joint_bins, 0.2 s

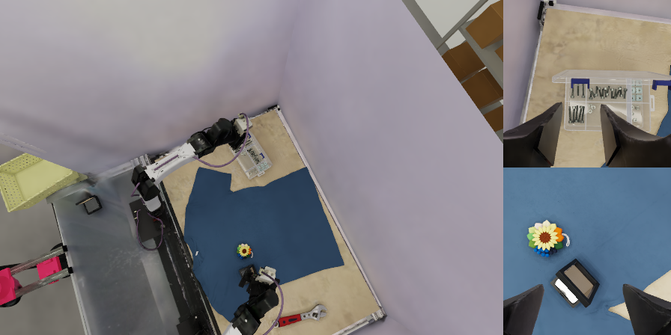R joints 15 85 66 -36 -23 -22, 330 -159 140, 39 51 -77, 73 -68 -9, 89. L joints 13 107 99 -28 4 3, 515 412 220, 80 11 -59, 14 -99 0, 41. Camera 385 24 1313, 10 21 -97, 91 -41 0

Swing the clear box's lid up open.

128 128 128 128 128 128 255 128 136 132 132 129 129 121
